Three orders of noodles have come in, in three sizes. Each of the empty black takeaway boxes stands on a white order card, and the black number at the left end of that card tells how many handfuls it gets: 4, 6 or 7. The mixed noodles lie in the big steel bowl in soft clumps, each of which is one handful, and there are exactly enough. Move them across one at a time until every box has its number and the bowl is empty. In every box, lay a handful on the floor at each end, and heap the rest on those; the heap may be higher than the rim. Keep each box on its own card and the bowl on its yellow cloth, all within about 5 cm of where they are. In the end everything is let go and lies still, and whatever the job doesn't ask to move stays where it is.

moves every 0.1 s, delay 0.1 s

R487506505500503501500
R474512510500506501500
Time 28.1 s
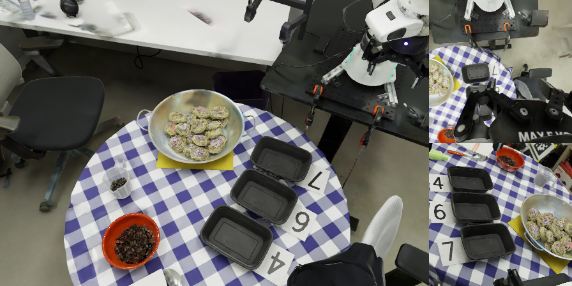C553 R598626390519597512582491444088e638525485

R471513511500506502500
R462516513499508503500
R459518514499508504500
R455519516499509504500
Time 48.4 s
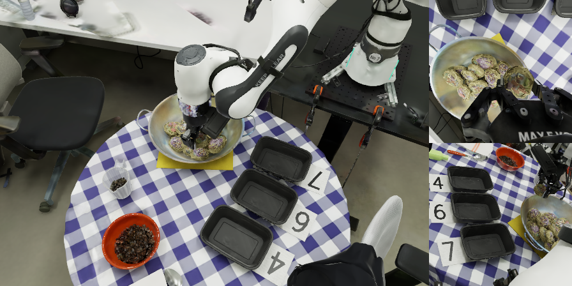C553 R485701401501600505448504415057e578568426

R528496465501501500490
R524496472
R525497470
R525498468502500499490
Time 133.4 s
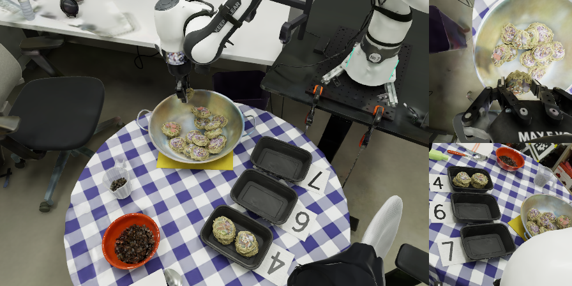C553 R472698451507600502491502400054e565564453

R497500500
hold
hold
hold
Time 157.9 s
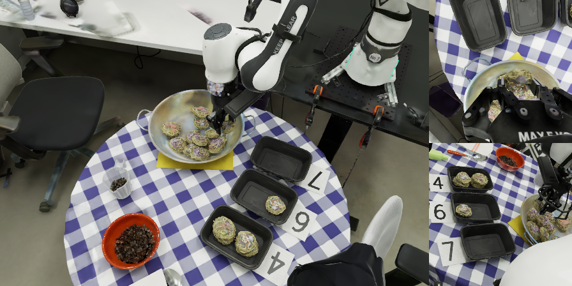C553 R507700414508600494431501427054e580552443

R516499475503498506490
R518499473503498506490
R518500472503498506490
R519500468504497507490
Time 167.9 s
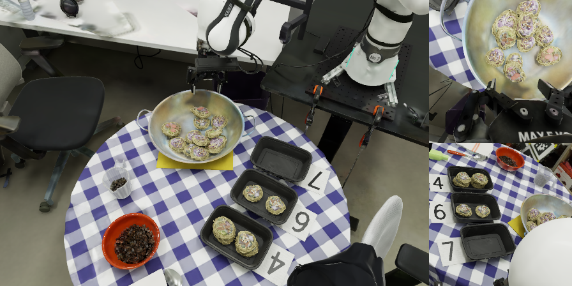C553 R489707461492597479402488482088e568556469

R490511506497503497500
R490511507497503497500
R491511505498502498500
R493510503498501498500
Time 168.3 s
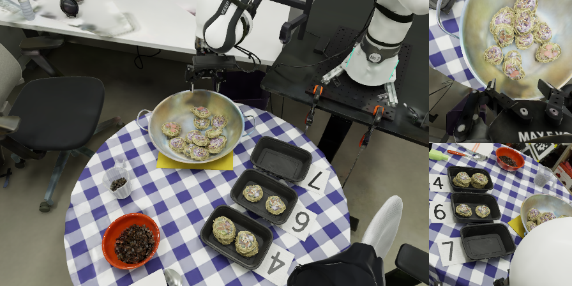C553 R487707464492597478402488485088e567557470

R494510500
R495510499498501498500
R495510499498501498500
R495510499498501498500
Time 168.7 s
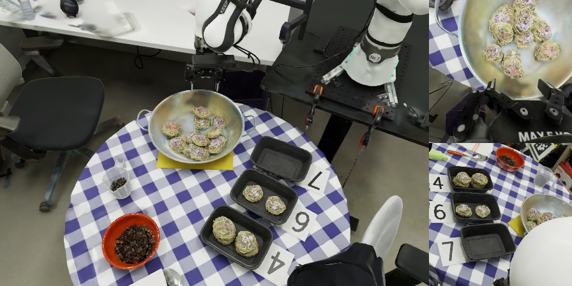C553 R487707464492597478402488485088e567557471

R495509499
R496507500
R498504500
hold
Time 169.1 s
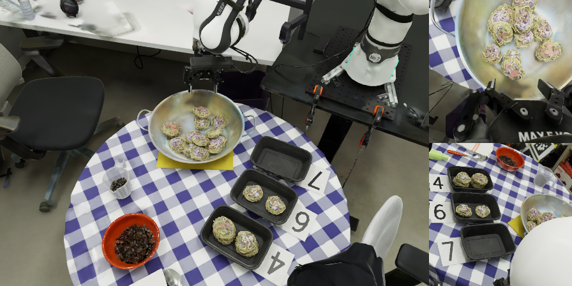C553 R486710464493597476402490485088e565560471

hold
R501497499
R501497499
R502497500
R502498500
R502498500
R502498500
R502498500
R502498500
R502498500
R502498500
R502498500
R502499500
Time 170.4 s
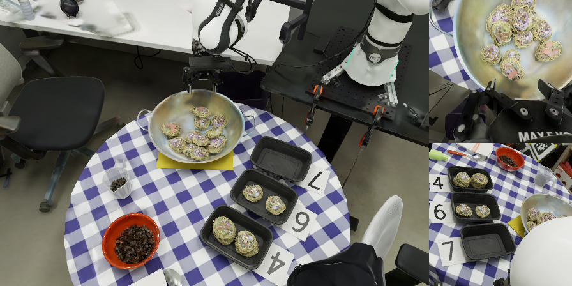C553 R485710464493597476402489486088e565560471

R502499500
hold
hold
hold
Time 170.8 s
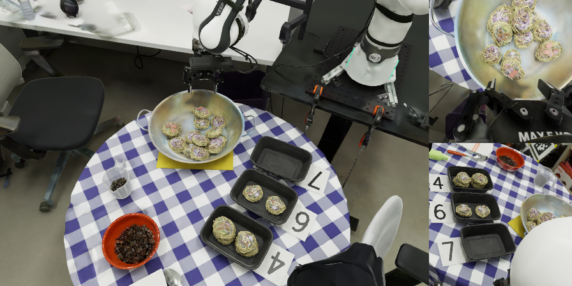C553 R486709464493597476402490486088e565560471

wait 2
R499515497
R498529493
R498530493
R494539493
R488544495
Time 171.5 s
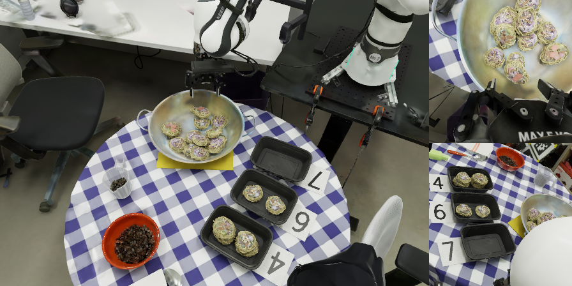C553 R488713462495597475401492486088e564562471

R485545495502500502500
R484544496502500503500
R484540497502500503500
R484535497502499504500
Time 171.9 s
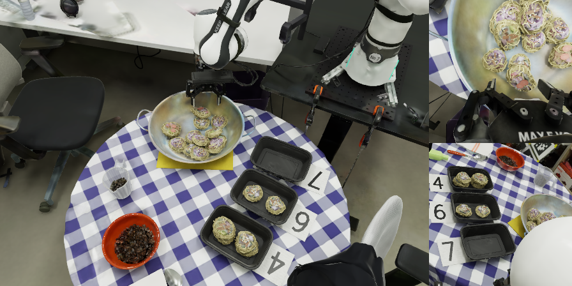C553 R488723459497597475401493486088e560569470

R485529498502499504500
R485525499502499504500
R486520500502499504500
R487517501502499504500
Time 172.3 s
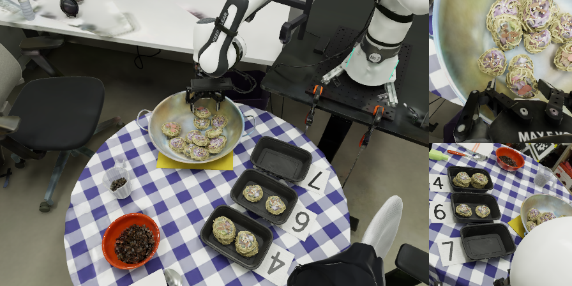C553 R487728458496597475401493486088e557573470

R489514502502499503500
R490513502502499503500
R490512502502499503500
R490512502502499503500
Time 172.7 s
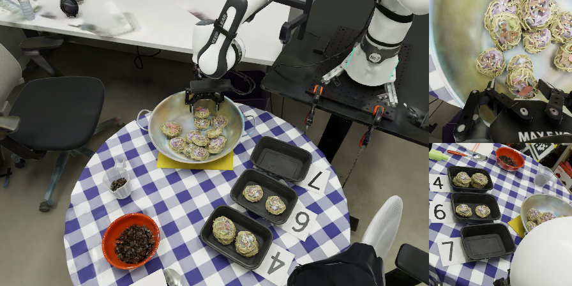C553 R486729458496597475401492486088e557575470

R492511502502499503500
R495509501
R497506501501500501460
R499502501500500500460
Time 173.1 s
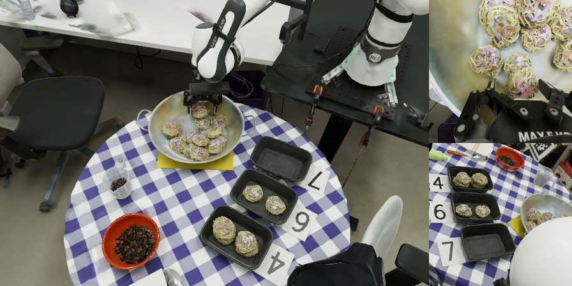C553 R484732458494597477402490485087e556577469

R501499501500500500460
R503498501500500499460
R503498501500500499460
R503498501500500499460
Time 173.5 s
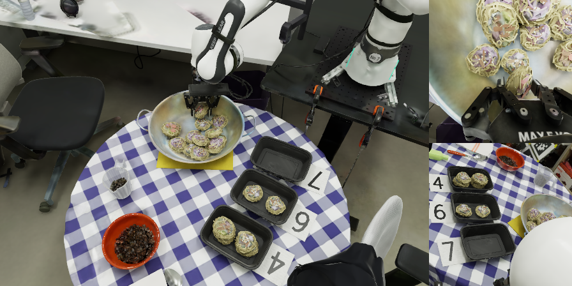C553 R483732458493597477402490485051e556578469

R504498501500500499460
R504498501500500499461
R504498501500500499466
R504499501500500499477
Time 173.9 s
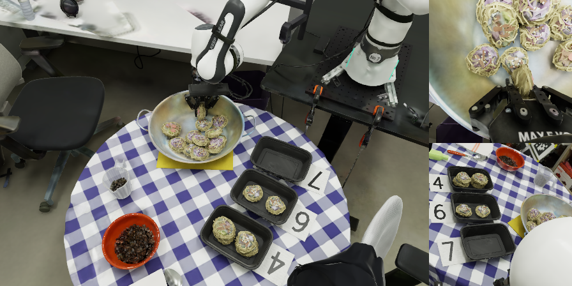C553 R483732458493597477402490485020e556578469

R504499501500500499480
R503498501500500499480
R503498500500500499481
R503498500
R503498500
R502498500
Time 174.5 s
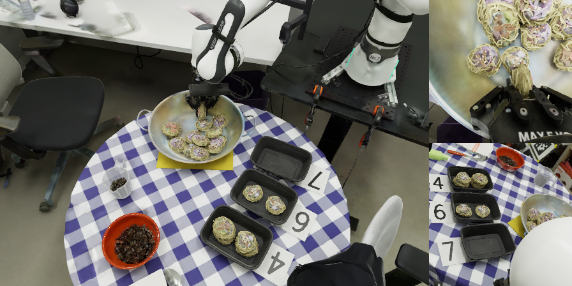C553 R484732458493597477402490485020e556578469

R502498500
R501494501
R500490502
R500476505500499500490
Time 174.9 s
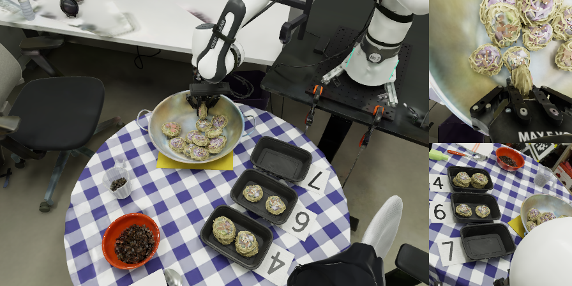C553 R485732459494597477402491485020e556576469

R500462507500498501490
R499449507502491501490
R499441505504483502490
R499437501506477502490
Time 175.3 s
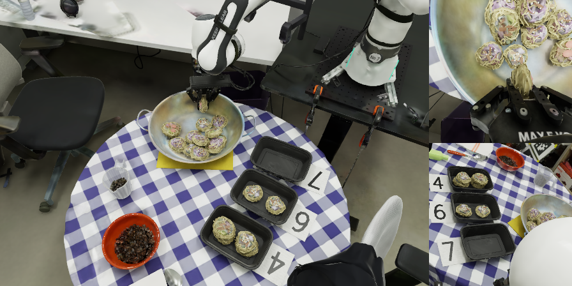C553 R485722462496598478402491480020e560569468

R500437498507475502490
R501439496507474502490
R500441496507473502490
R500458497505480502490
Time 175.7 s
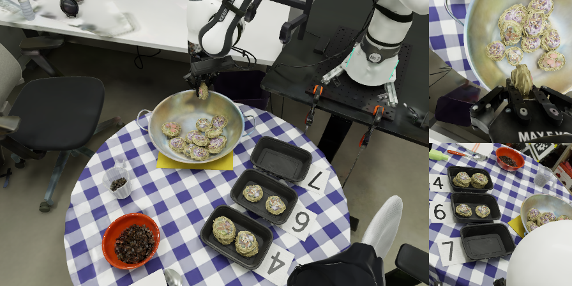C553 R485704462500599484410493457020e567558466

R499475499503488502490
R498489500502493502490
R497498501502495502490
R495500500502496502490
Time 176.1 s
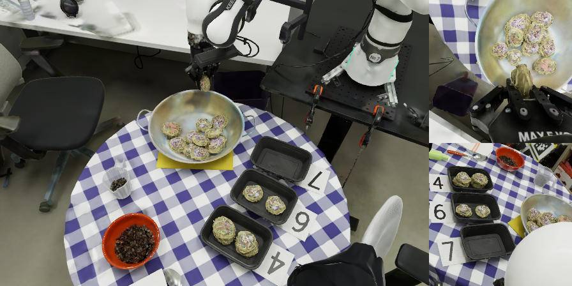C553 R487698462501599486414493450020e571553465

R492499499501496502490
R491498498501497502490
R491498499
R492498499
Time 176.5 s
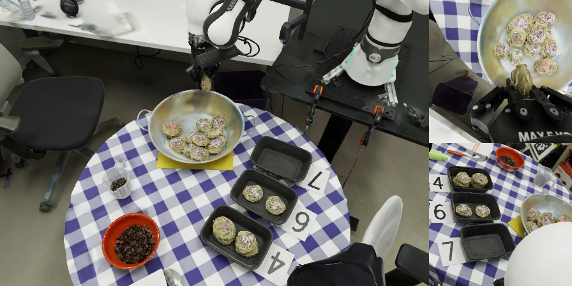C553 R487698462501599487415494447020e571553465

R494499499
R496501499
R497502499
R498502499
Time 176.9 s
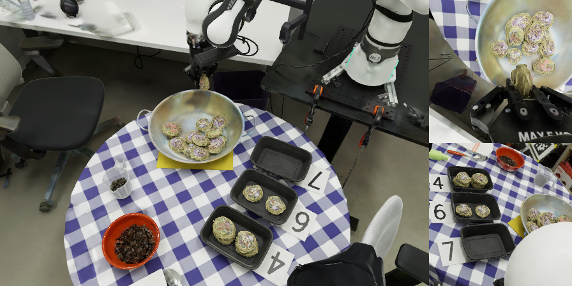C553 R486697461500599487416493447020e571553465

R499502499
R499503500
R499503500
R500503500
R500502500
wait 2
